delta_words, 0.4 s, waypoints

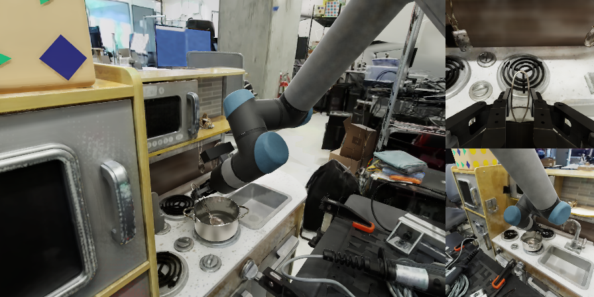R -49 378 618, -55 67 49, 66 0 75, 24. Camera 548, 1 36 93, 100 -4 0

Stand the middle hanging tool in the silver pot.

R left 1 down 1 tipaway 0 close 19
